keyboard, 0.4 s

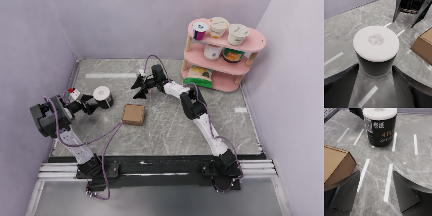R -149 884 631, -96 13 -25, -25 3 97, 74. L -365 866 555, 70 12 70, 71 -2 -70, 72. Camera 949, 2 86 51, 100 -3 0

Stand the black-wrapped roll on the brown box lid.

R> d1 L> d17 w6 e3
